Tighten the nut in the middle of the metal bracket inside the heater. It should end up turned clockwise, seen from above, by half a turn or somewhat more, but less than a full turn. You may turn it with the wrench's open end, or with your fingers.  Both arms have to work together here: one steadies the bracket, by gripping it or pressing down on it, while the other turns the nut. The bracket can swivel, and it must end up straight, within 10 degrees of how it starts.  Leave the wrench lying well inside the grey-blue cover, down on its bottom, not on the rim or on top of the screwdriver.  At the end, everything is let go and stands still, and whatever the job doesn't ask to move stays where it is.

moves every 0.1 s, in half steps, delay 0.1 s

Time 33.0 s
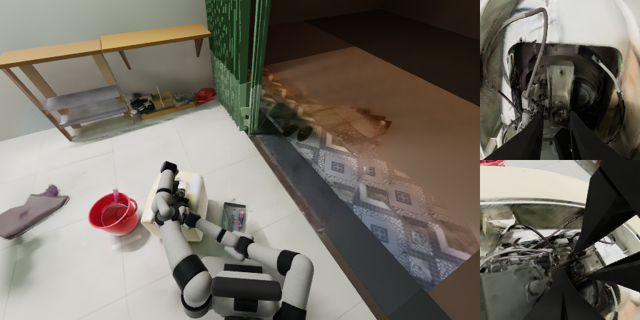C551 R404757380436544563545455577000e508728308 L404755386498600500600502501023e435678319

R504514498 L508504502
R504514498 L508504502
R504514498 L506502502
R504514498
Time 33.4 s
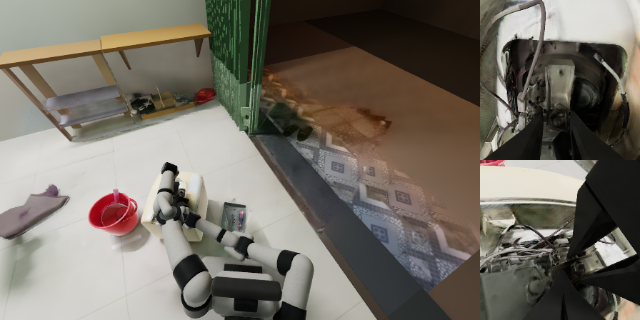C551 R404757380436544563545455577000e508728308 L404757385499600499600501501024e436679320

R504514498
R504512498
R504514498
R504514498
R504514498
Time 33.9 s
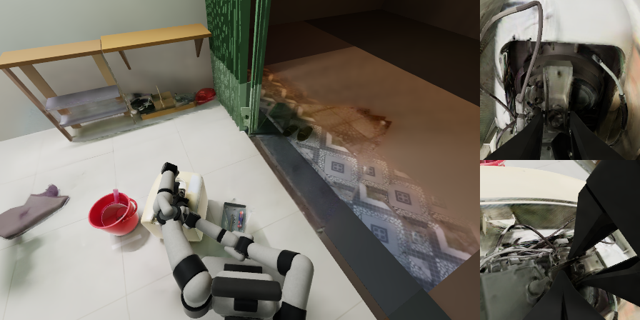C551 R404757380436544563545455577000e508728308 L405757385500600499600500501024e436679320

R504514498 L500500500500500500477
R504514498 L500500500500500500477
R504512498 L500500500500498500488
R504514498 L500500500500498500487
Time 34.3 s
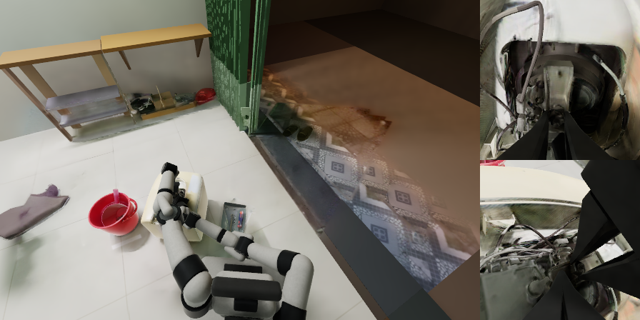C551 R404757380436544563545455577000e508728307 L405757385499600499600501501014e436679319

R504514498 L502500500500500500487
R504514498 L500502500500510500490
R504514498 L502500500500520498490
R504512498 L502500502500536498490
R504514498 L502498502500544500490
